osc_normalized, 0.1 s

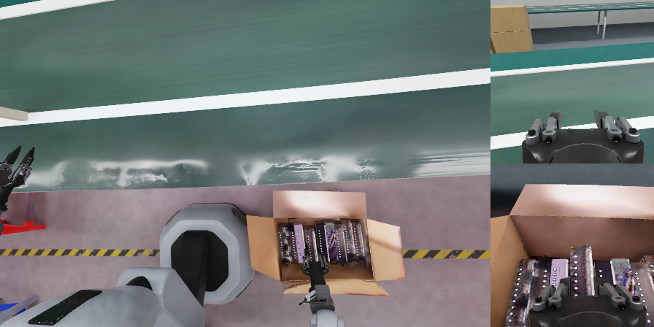R 94 -562 -124, 63 6 -77, 9 -100 -1, 34. L 485 308 243, 88 -12 -47, -13 -99 0, 48. Camera 403 -503 954, 1 17 -99, -4 -98 -17

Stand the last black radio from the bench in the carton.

[0.003, -0.005, -0.058, -0.002, -0.004, -0.002, 1.00, 0.000, 0.000, 0.000, 0.000, 0.000, 0.000, -0.09]
